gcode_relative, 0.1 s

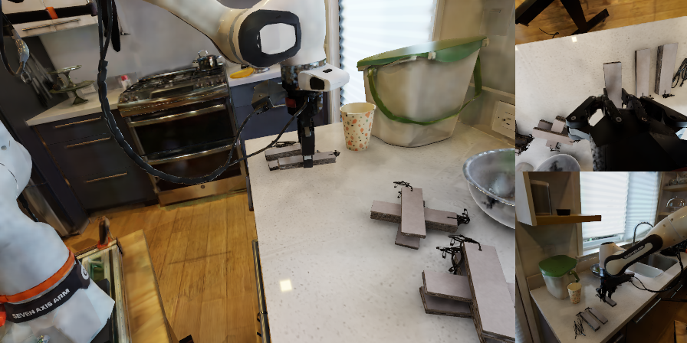R 567 -37 56, -3 2 -100, 53 85 0, 36. Camera 241 -516 369, 33 80 -49, 87 -46 -17

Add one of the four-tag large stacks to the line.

G91 G1 X-2.0 Y8.9 Z-3.5 A0.0 B0.1 C1.0 S0.1
